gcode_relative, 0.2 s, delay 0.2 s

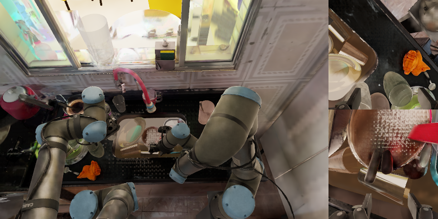R 299 35 89, 1 43 -90, 4 -90 -43, 59. L 292 270 316, -12 12 -98, -70 70 17, 88. Camera -115 -31 1179, 55 1 -84, -2 -100 -2

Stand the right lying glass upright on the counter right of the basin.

T1 G91 G1 X0.1 Y1.4 Z-4.4 A0.0 B0.0 C0.0 S58.9
